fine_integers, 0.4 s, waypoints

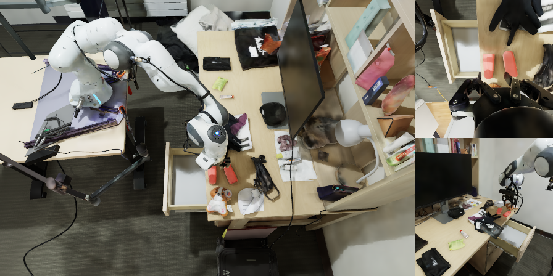R 566 -481 90, 0 -1 -100, 100 -8 0, 67. Camera 475 -904 1275, 6 44 -90, 99 -10 1
56560,-48137,8979,23017,21271,-55,6747

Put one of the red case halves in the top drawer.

55890,-47920,3658,22923,21659,159,6769
